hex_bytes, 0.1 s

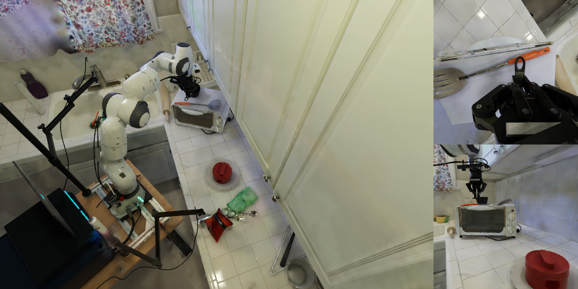R -182 1034 1159, -1 100 -3, -92 0 39, 18. Camera 1290, 0 81 59, 100 0 0

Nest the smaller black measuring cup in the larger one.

800800800800800800FF3
